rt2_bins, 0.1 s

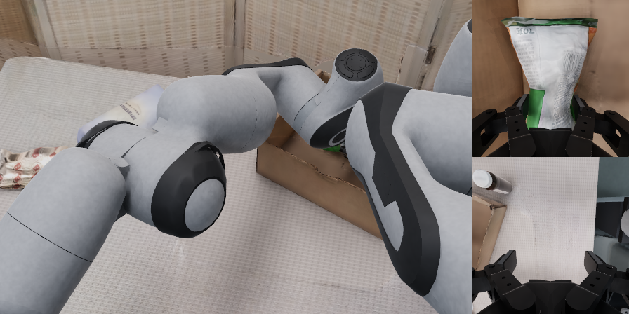R 333 -253 316, -1 2 -100, -100 3 1, 85. L 722 -209 42, 33 -17 -93, -84 41 -37, 53. Camera -149 -91 991, 63 12 -77, 18 -98 0

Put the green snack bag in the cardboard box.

0 128 128 128 128 128 128 0 128 128 129 128 128 128 96
